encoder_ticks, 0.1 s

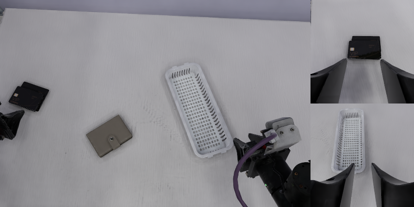R joints 17 57 23 15 -2 -1, 316 -198 134, 88 32 -35, 34 -94 0, 36. L joints 31 100 31 47 45 15, 389 407 61, 93 -26 -27, -27 -96 1, 70. Camera 138 0 752, 38 2 -92, 5 -100 0
2244,2696,2311,2215,2030,2038,36,2395,3182,2404,2585,2555,2220,70

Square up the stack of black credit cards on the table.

2239,2625,2310,2111,2026,2036,36,2395,3182,2404,2585,2555,2220,70
